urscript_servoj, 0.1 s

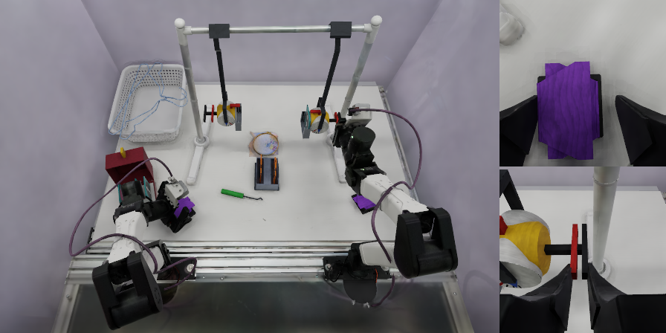R joints 9 74 37 27 9 0, 412 -266 194, 99 0 -17, 0 -100 3, 17. L joints 20 54 18 -33 48 61, 185 258 32, 48 -62 -62, -78 -63 3, 83. Camera -177 35 956, 50 0 -87, 0 -100 0
servoj([0.1486, 1.2920, 0.6529, 0.4765, 0.1595, 0.0010]) # right
rq_move(205) # right
servoj([0.3474, 0.9361, 0.3168, -0.5809, 0.8460, 1.0623]) # left
rq_move(8) # left

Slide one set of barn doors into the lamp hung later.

rq_move(255) # right
servoj([0.3459, 0.9396, 0.3168, -0.5432, 0.7994, 1.0461]) # left
rq_move(6) # left
